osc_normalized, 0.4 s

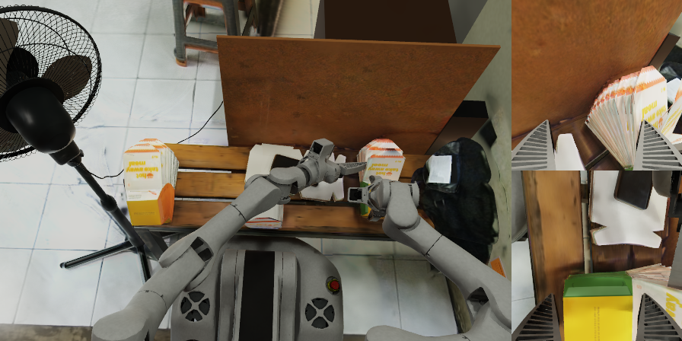R 528 -338 90, 37 -7 -93, 93 -2 37, 115. L 663 -271 106, 56 -66 -50, -60 -74 31, 118. Camera -17 -9 1348, 44 2 -90, 5 -100 0

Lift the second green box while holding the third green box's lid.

[-0.002, 0.001, -0.003, -0.009, 0.000, 0.010, -0.47, 0.000, 0.000, 0.000, 0.000, 0.000, 0.000, -0.99]
